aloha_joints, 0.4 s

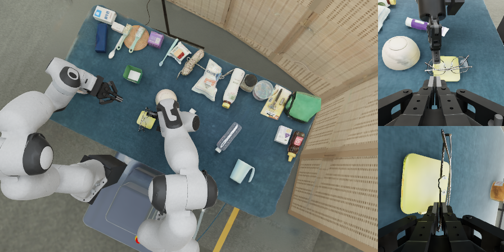R joints 5 32 26 -126 74 143 79, 421 132 44, -17 75 -64, -18 62 77, 4. L joints 24 2 2 -143 -50 113 100, 405 280 163, 8 -75 -66, -99 -11 0, 1. Camera 341 -152 1405, 9 5 -99, 49 -87 0
[0.428, 0.036, 0.036, -2.504, -0.881, 1.972, 1.740, 0.02, 0.079, 0.564, 0.455, -2.195, 1.298, 2.501, 1.375, 0.05]

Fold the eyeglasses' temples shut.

[0.427, 0.036, 0.036, -2.503, -0.881, 1.972, 1.740, 0.00, 0.083, 0.564, 0.450, -2.195, 1.296, 2.502, 1.375, 0.28]
